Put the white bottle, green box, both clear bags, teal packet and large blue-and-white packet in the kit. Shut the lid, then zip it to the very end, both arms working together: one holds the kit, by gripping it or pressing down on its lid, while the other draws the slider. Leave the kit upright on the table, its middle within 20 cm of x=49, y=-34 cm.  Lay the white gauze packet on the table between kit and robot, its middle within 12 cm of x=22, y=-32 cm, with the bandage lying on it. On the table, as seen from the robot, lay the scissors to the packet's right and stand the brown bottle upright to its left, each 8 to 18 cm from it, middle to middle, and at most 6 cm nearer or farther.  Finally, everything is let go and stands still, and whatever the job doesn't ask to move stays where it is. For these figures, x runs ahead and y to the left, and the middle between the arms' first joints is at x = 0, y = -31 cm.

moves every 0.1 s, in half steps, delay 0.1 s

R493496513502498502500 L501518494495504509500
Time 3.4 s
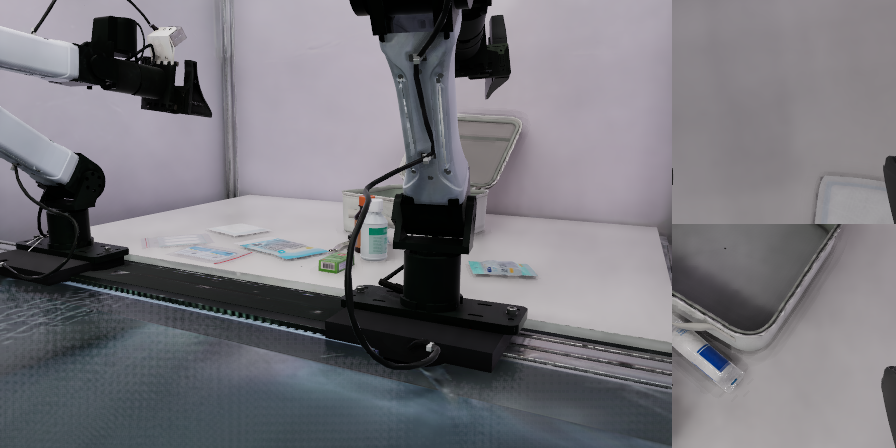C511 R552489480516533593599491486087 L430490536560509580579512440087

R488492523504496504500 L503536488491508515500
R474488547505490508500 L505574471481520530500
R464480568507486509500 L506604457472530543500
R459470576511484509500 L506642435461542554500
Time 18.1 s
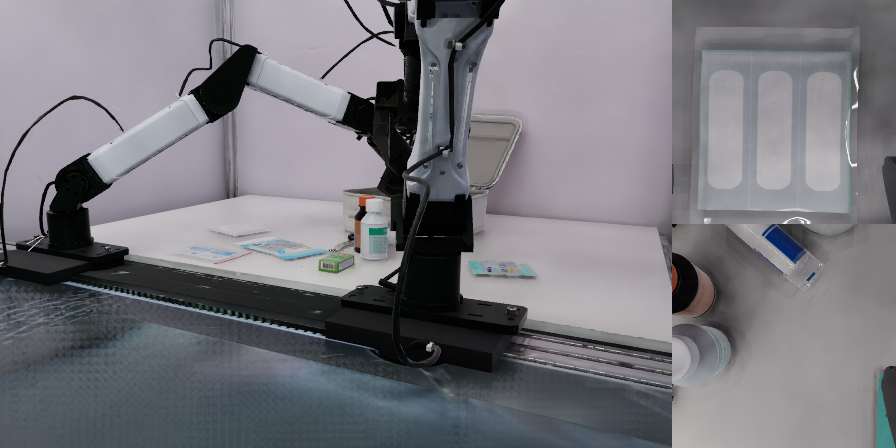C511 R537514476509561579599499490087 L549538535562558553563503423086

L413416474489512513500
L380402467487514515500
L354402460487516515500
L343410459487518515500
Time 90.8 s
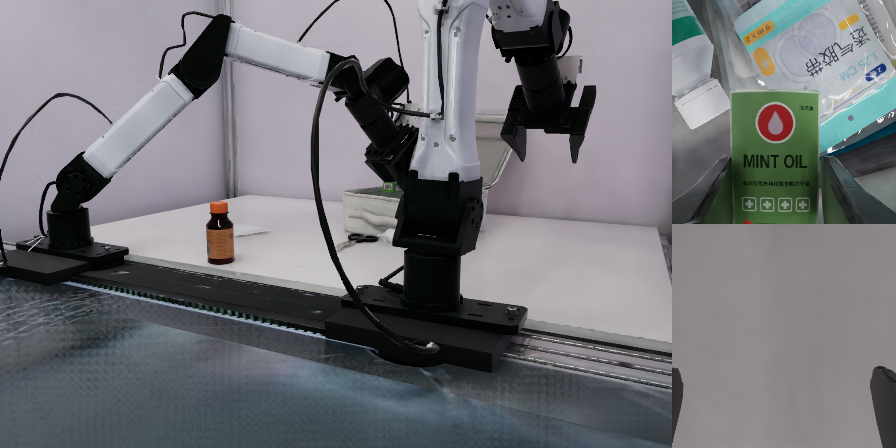C511 R595514489548561563580498440077 L537530529561573530545499411033

L533532513505524491490
L531520511505516487490
L527518509503510488490
L521526506501508490490
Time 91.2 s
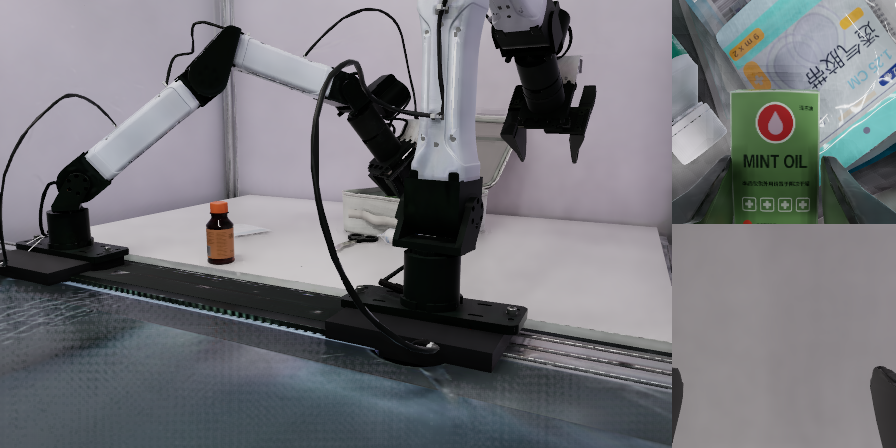C511 R595514489548561563580498440077 L538536530563574525536501407033

L515528505501508494490
L515524505501506494490
L515516507501506494490
L515514507501506492490
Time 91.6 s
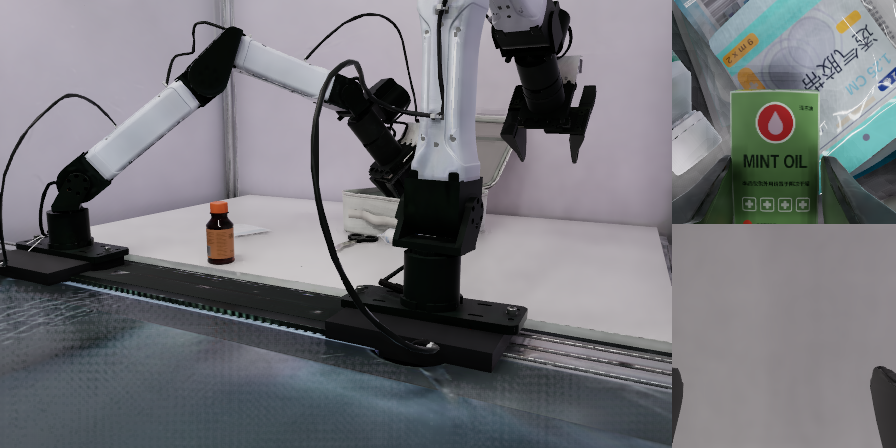C511 R595514489548561563580498440077 L539537529563573524535500406033

L513514507501506494490
L515514507501506494490
L513510505501504494490
L511506507
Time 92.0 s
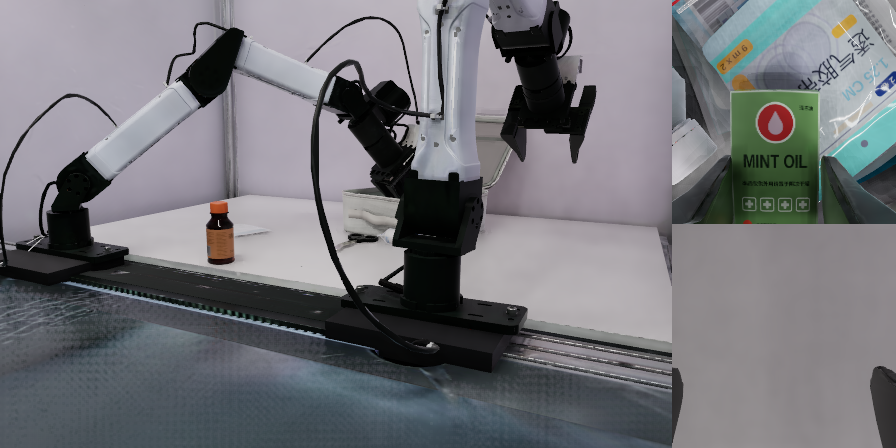C511 R595514489548561563580498440077 L540539529565573523533500406033

L505502506
L503498506
L499498506
L496500504
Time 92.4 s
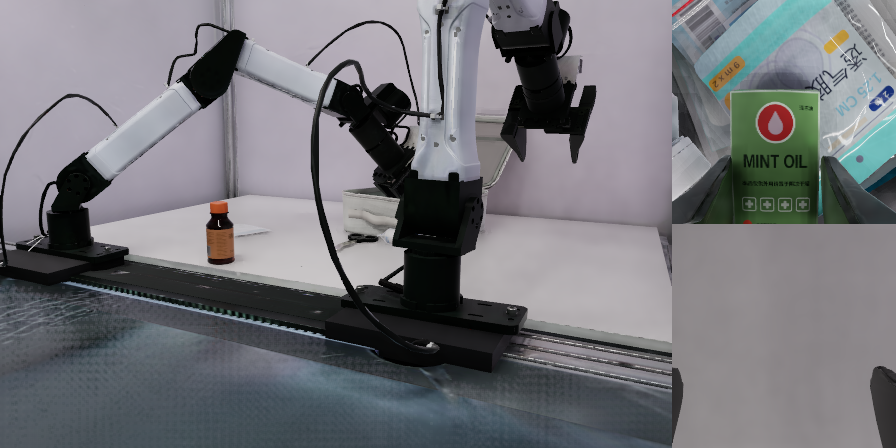C511 R595514489548561563580498440077 L541539529567571523532500405033

L496500504
L496500502
hold
hold
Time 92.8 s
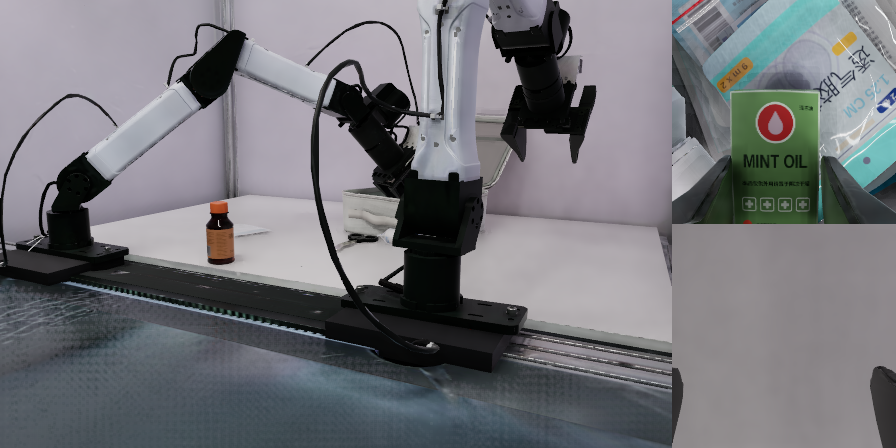C511 R595514489548561563580498440077 L541539530567571523532500405033

hold
R500498500500500500468 L498500498498500502514
R500498500500500500468 L498500498498500502514
R500498500500500500477 L498500498498500502513
hold
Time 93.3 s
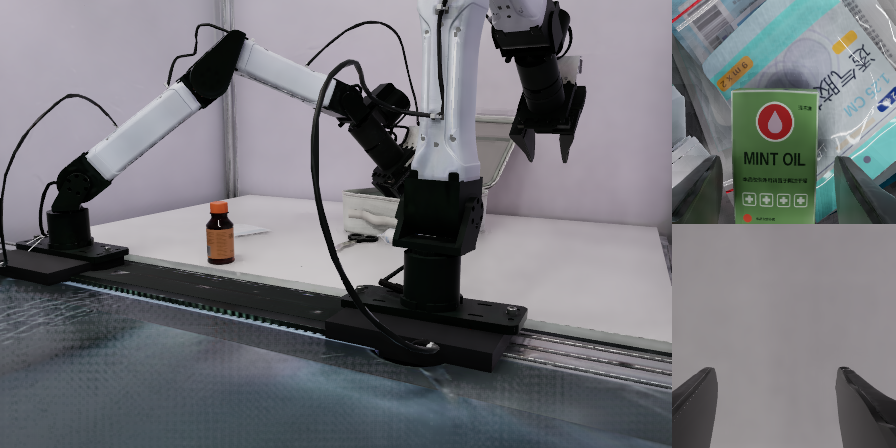C511 R595515489548561563580498440046 L541539530567571523532500405045

hold
hold
L504494502
L504494502
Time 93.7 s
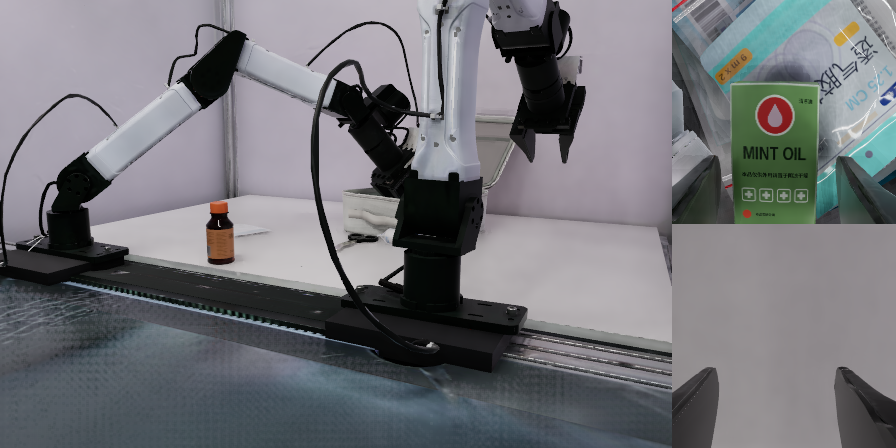C511 R595515489548562562580498440046 L540540530566572522532500405046

L502494500
R488504501498502504500 L498490498
R476510500497504508500 L492480497498500504500
R444520503492508519500 L494460497
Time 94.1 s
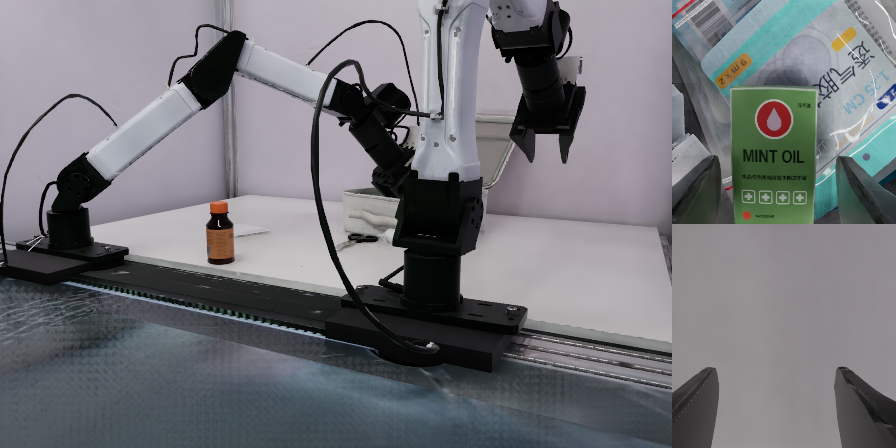C511 R595515488548562562580498440046 L541539530566572522532500405046

R416526508488510525500 L496438496500504502500
R379534512481510530500 L472428503507520507500
R359534513477510532500 L440434506512536517500
R349532514475512529500 L387432513519558528500
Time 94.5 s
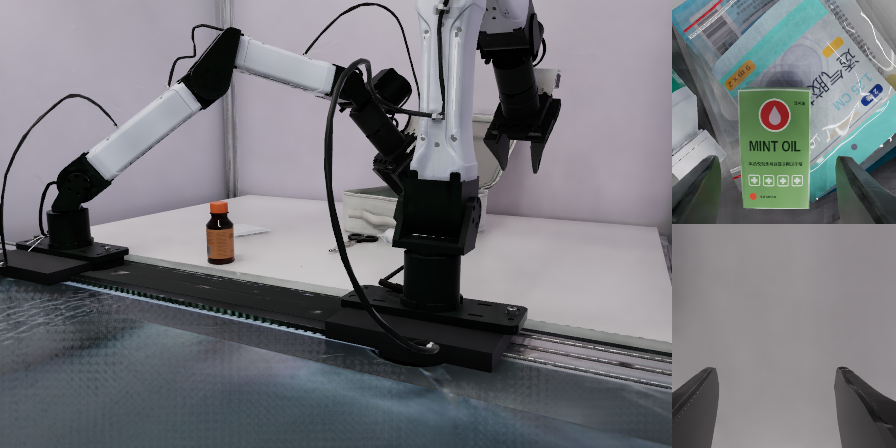C511 R580520490540572558580504440046 L540533530565573520529501404046

R347530513472514525500 L353404520525576530500
R348530510472516521500 L325406519525588530500
R350530508473516517500 L318422513523594528500
R354538512475518510500 L315478498513596531500
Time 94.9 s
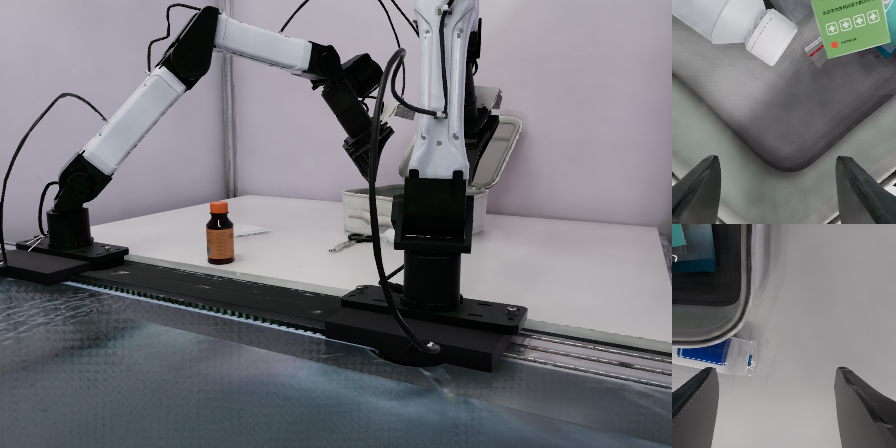C511 R554525494528583548580506441046 L520524535558581508499511401046

R357544516476518504500 L314526486505596534500
R372554522480518500500 L319558475495594531500
R386562527484516496500 L320566469490592525500
R414558524489518493500 L330556468485582513500
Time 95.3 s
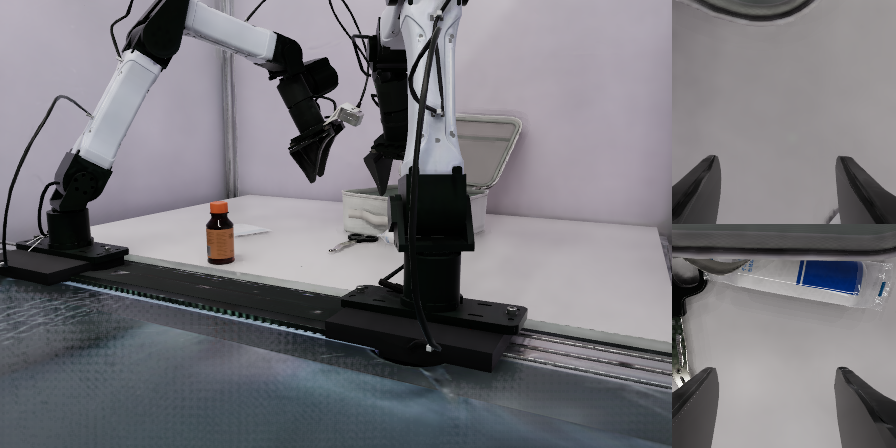C511 R528533498524590537580503440046 L492528537543590490460509409046

R432550525495516492500 L338544467482574504500
R450536521499516492500 L364532465482562496500
R462526522501514492500 L382526465483550492500
R474520523503510492500 L410522460483540490500
